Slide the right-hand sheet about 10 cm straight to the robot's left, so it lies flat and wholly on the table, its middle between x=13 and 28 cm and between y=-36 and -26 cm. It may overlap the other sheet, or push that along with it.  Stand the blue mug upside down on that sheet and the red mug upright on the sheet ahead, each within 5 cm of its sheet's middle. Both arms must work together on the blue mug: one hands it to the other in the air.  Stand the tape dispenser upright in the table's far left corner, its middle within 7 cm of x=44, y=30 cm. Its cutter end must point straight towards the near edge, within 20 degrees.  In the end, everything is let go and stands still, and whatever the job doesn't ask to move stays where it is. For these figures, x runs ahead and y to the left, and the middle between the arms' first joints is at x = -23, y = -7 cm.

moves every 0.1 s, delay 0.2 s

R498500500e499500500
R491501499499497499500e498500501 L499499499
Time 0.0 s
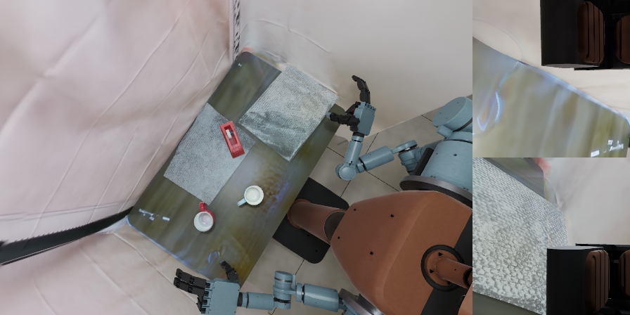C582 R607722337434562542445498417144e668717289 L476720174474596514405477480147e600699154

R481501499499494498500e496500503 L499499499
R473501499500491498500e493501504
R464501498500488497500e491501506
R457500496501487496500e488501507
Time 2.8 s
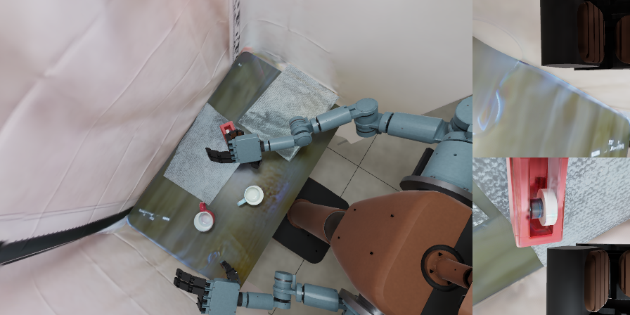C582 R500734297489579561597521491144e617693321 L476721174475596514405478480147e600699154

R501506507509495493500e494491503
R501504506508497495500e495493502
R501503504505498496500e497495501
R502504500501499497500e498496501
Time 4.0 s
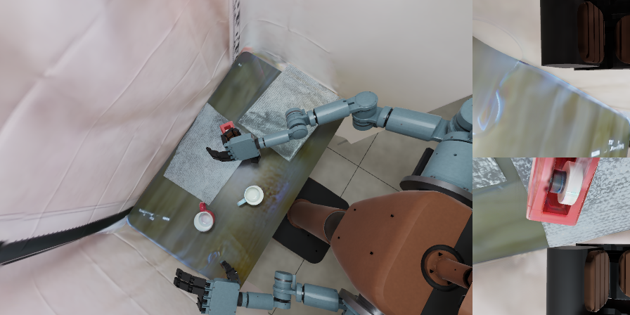C582 R500736302492567574600510502144e613687324 L476721174475596514405478480147e600699154

R500504502500499500489
R500509505500499499489
R498509509
R497508510503499501500
R499509507
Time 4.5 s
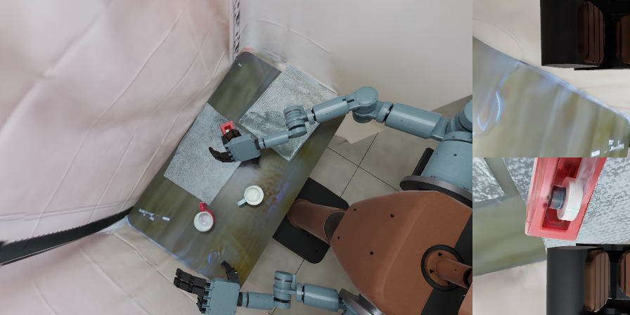C582 R500739303493568573600508502132e610682326 L476721174475596514405478480147e600699154

R499509507
R499510506
R499509505
R499509506
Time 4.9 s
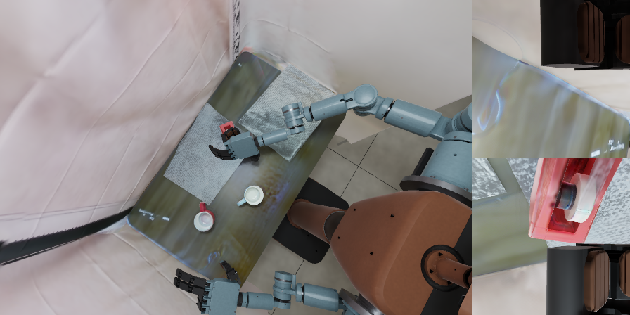C582 R500744306493568573600509502132e607678326 L476721174475596514405478480147e600699154

R499509506
R499510506
R498509506e499506492
R498509505e499507492
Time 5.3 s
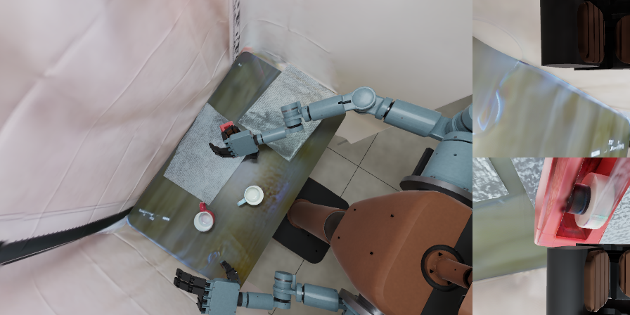C582 R499748308493568573600509502132e606678324 L476721174475596514405478480147e600699154

R498509505
R500509504
R500507504
R496504502501500500471
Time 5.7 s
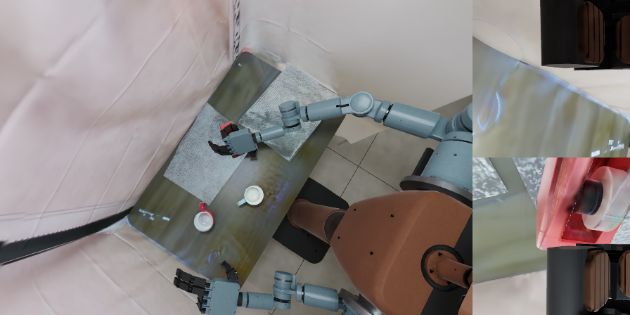C582 R498751311492567573600509502132e605679320 L476721174475596514405478480147e600699154

R492501500501500500471
R495500499500500500460
R499499500501500500460
R500500500500500500460
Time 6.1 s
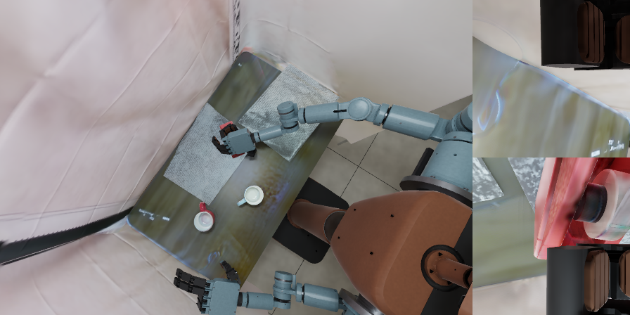C582 R497753311493568573600509502072e603680317 L476721174475596514405478480147e600699154

R500500499500500500460
R500500500501500500460
R499500500500500500460
R500500499500500500460
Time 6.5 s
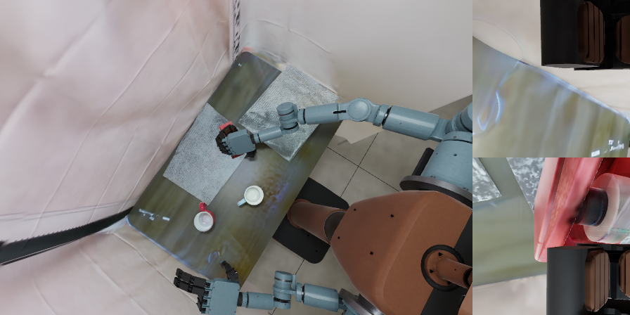C582 R497753310492567574600508503065e603680316 L476721174475596514405478480147e600699154

R500495500
R500489500
R500481497499501502490
R501475495499502503490
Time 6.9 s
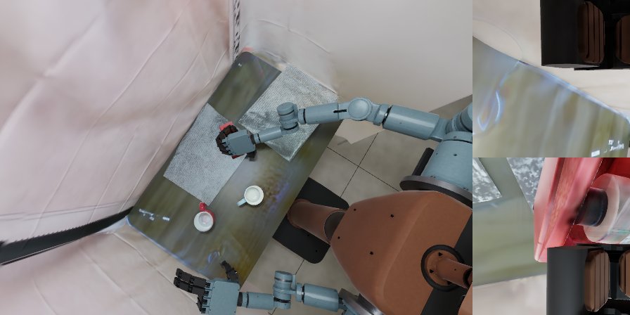C582 R497752310493567574600508503064e605680319 L476721174475596514405478480147e600699154

R504474488497505506490
R506472482496508510490e537556490
R507478480493509509490e536559472
R508482483493509509490e529549463
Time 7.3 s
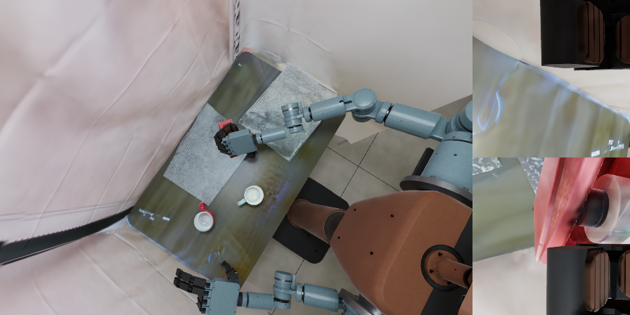C582 R497739308490565576598518497063e612687321 L476721174475596514405478480147e600699154

R506489485493506506490
R504493488495503503490
R501496494
R500500497
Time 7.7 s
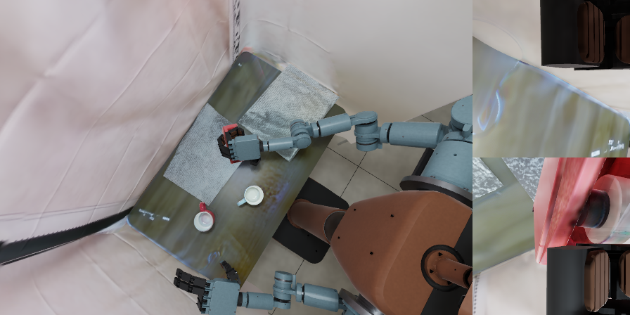C582 R500734302490568572596526488063e621702312 L476721174475596514405477480147e600699154

hold
hold
R501500497500501501490e501502497
R502498491500502503490e502504493
R503497484498503504490e503505488
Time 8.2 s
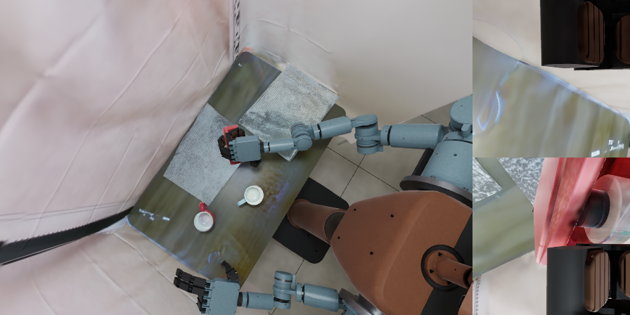C582 R500733301491569572595527486063e622703309 L476721174475596514405477480147e600699154

R507498481497506504490e505507484
R513502480497509503490e506508480
R520509480496511500490e508509477
R526517483496513497490e509508476
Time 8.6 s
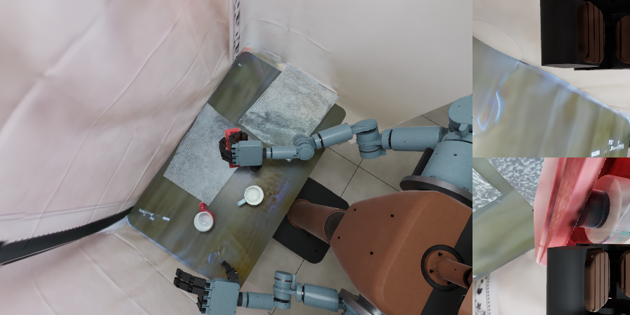C582 R503732295493570571591533476063e624705304 L476721174475596514405477480147e600699154

R533524484497513493490e509507476
R538527484499512489490e510506476
R539529484499511487490e508504477
R537527484499509487490e507503480
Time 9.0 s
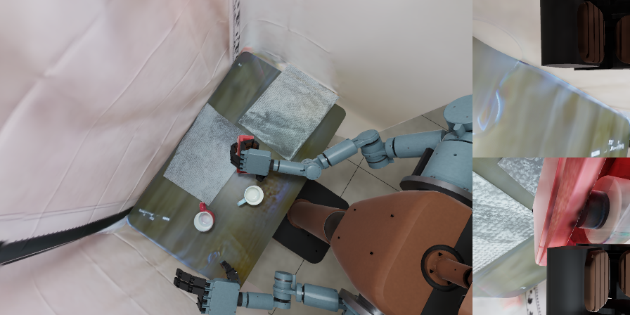C582 R518741289515571569587523457063e627709294 L476721174475596514405477480147e600699154

R530521487500505489490e505502486
R518512491500502493490e503501492
R506504496500501497490e501500496
hold
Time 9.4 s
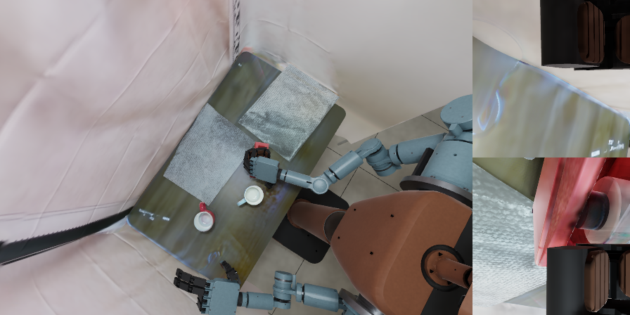C582 R531751285533567567585509449063e630710288 L476721174475596514405477480147e600699154

hold
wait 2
R500503500
R501507500
R501507500
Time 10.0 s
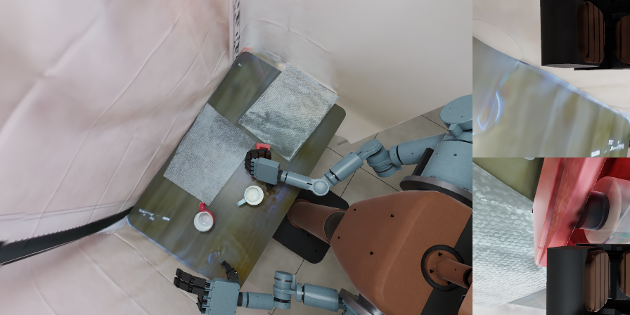C582 R531751284534567566585508448063e630710287 L476721174475596514405477480147e600699154

R500506500
R500504500
R500503500
R499502500499500500540
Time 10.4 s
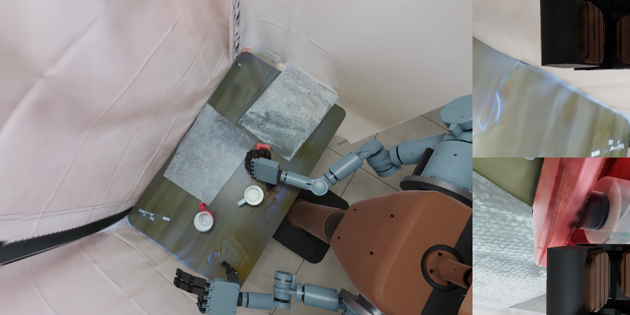C582 R531754284534567566585508448063e630710287 L476721174475596514405477480147e600699154

R500500500499500500540
R500500500500500500540
R500501500500500500517
R500500500500500500508
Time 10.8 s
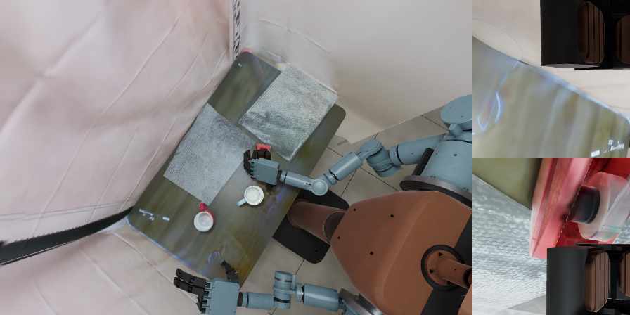C582 R531754284533567566585508449093e630710287 L476721174475596514405477480147e600699154

hold
hold
hold
hold
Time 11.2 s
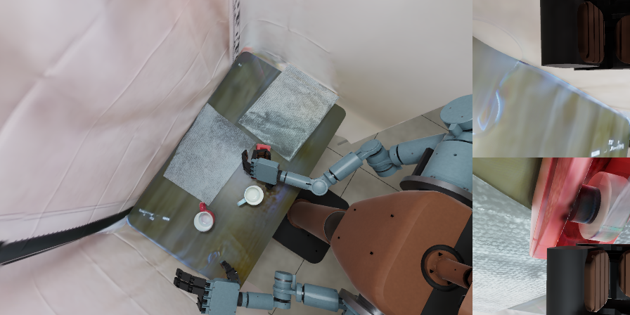C582 R531754284533567566585508449100e630710287 L476721174475596514405477480147e600699154

R501493499
R501486499
R501476499
R501467500499500501500e498499508
R493462511498497507500e499501524
R486459523498494512500
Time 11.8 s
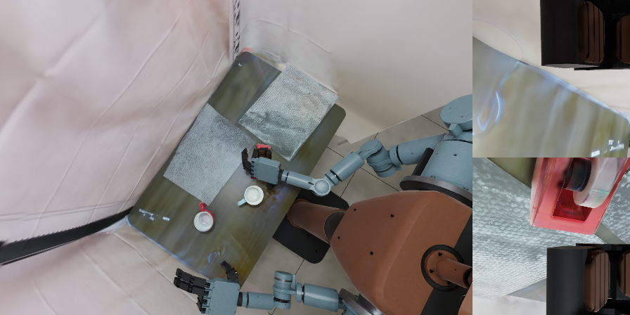C582 R531743283533567566586508449101e631710290 L476721174475596514405477480147e600699154

R484461531497494513509
R481464534497493514508
R483471534498494513506
R485474531499495512500
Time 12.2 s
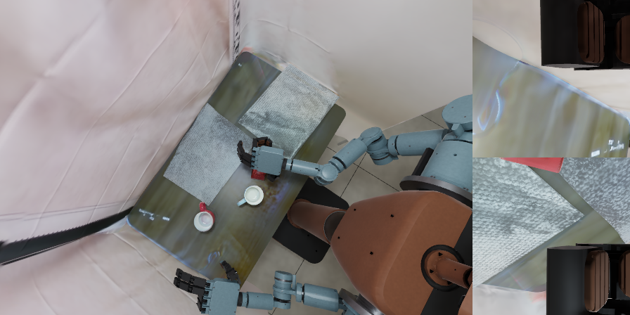C582 R524726294512575565587523457108e632710303 L476721174475596514405477480147e600699154

R489481522500496509500
R493487516500498505500
R497493509
R500498503
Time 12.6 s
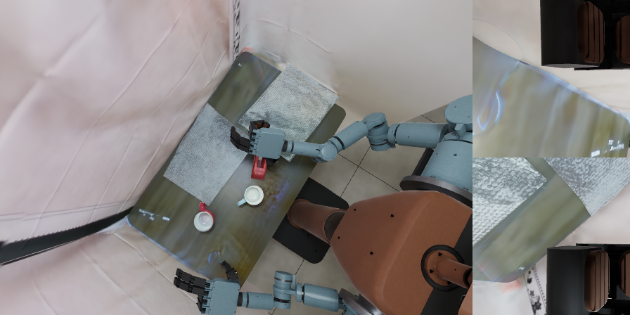C582 R518718304497577563586534462111e634708314 L476721174475596514405477480147e600699154

hold
hold
R501503502499501500500e502501499
R505510507494504500500e506504497
R510519513488507501500e513507495
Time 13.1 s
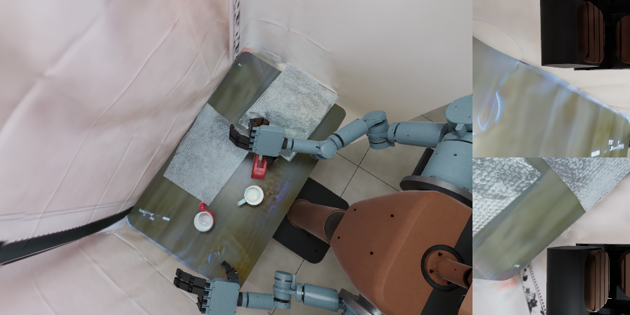C582 R518716305496578563585536461111e635709314 L476721174475596514405477480147e600699154

R517529518483510501500e519510492
R522536522481513500500e523511490
R527541523479515501500e525511487
R531543523479516502500e528511486
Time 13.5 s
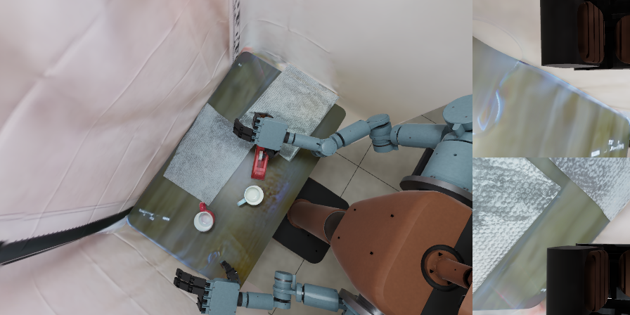C582 R524728312503591541578524442111e642712311 L476721174475596514405477480147e600699154

R535545524480516502500e530510485
R536542521482515502500e529508486
R536539519484515501500e526506487
R531532515487512501500e522504489
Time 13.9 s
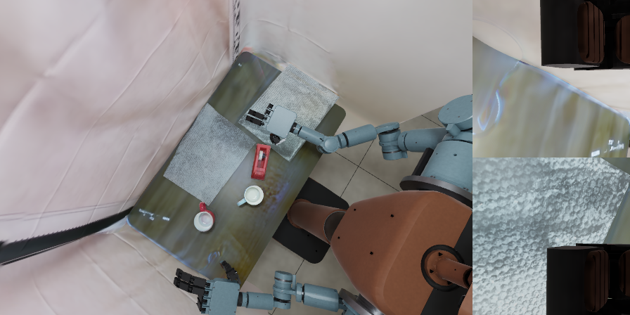C582 R538746322505599509560505420111e653716306 L476721174475596514405477480147e600699154

R525524510491509502500e517502491
R516514506496506501500e510501494
R506505502e503500498
hold
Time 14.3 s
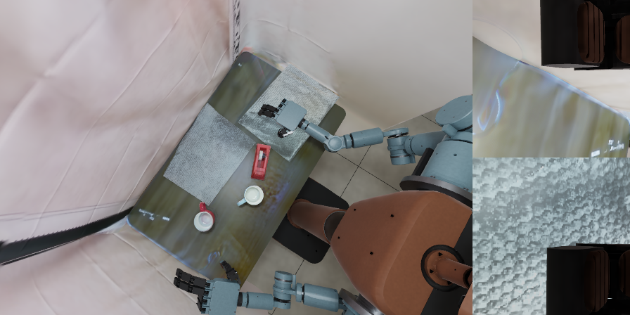C582 R549757327503600494548494412111e660717302 L476721174475596514405477480147e600699154

hold
hold
hold
R500501500500499500481
R501502501500499500481
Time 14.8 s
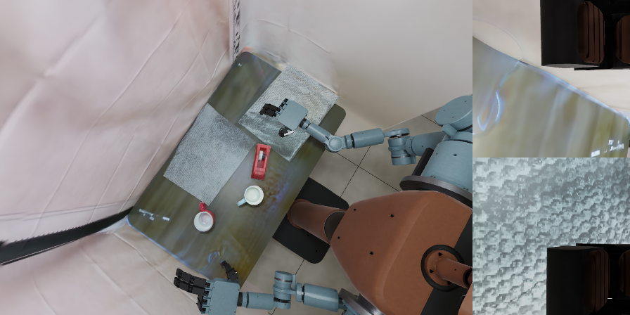C582 R549757328503600494547494412111e661717302 L476721174475596514405477480147e600699154

R502502501
R501502500500499499500
R501502500
R501502500
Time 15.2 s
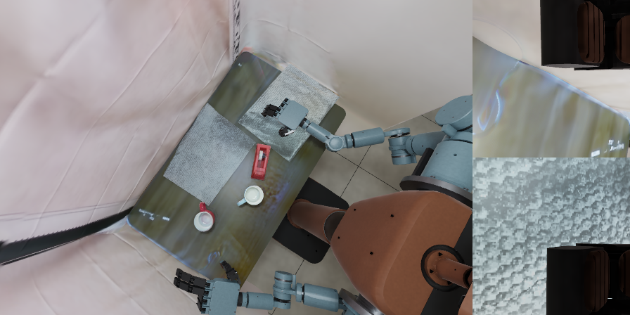C582 R549758328504600495548493413091e662717303 L476721174475596514405477480147e600699154

R501502501500499500500
R502502500
R501502500
R500503500
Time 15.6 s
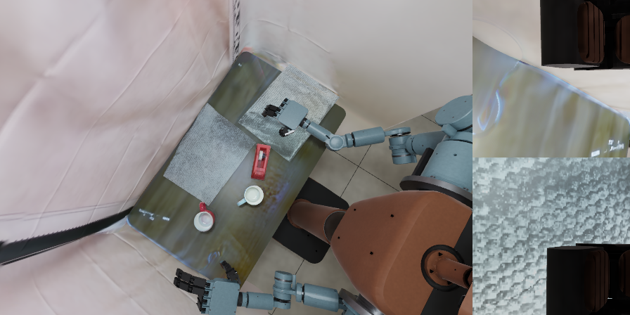C582 R550758328504600494549493413092e662717303 L476721174475596514405477480147e600699154

R500503500
R500502500
R500502500
R500502500499499500500
